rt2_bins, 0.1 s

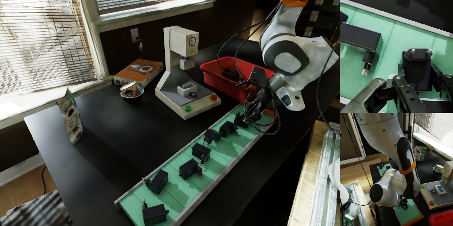R 338 -128 61, 49 9 -87, 19 -98 0, 40. Camera 191 502 535, 51 -63 -59, -80 -60 -4

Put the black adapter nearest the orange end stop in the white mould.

0 128 128 129 128 128 128 254
